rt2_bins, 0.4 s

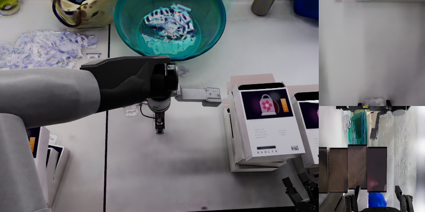R 195 -213 173, 95 30 0, 0 -1 100, 70. L 406 75 14, 0 0 -100, -100 -1 0, 49. Camera 124 95 803, 38 -3 -92, -5 -100 1

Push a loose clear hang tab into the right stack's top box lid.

0 128 128 128 128 128 128 0 128 128 128 128 128 128 141
